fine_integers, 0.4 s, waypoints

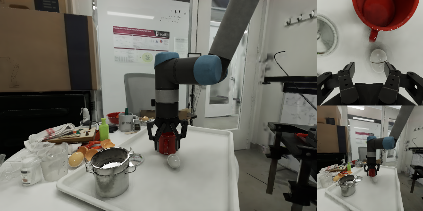R 459 15 78, -2 0 -100, -86 -51 2, 56. Camera 296 481 309, 38 -91 -18, -92 -39 0
45936,1540,7774,27167,-15535,-222,5597

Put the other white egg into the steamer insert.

43742,644,7241,27935,-14375,-31,5584
